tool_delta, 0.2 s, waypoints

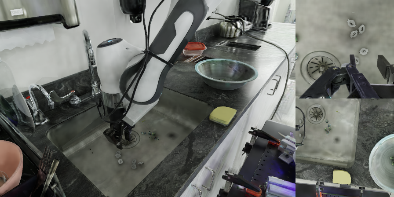R -99 468 488, 0 100 -2, -54 -1 -84, 39. Camera 572, -2 52 86, 100 3 0

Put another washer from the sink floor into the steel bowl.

R483515544502499502501
